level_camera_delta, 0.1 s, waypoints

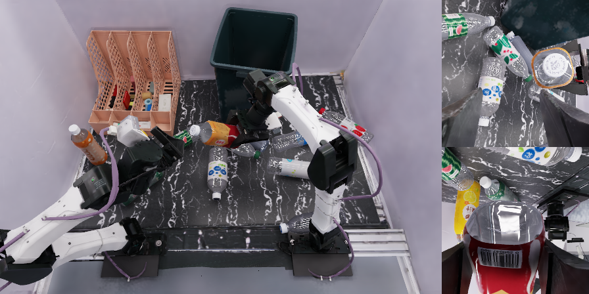R 25 735 474, -42 90 -11, 34 4 -94, 57. L -150 642 382, 14 39 91, 78 -61 14, 61. Camera 954, -1 86 51, 100 2 0

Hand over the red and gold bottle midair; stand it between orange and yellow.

R475513500488504508460 L501506500499502504501
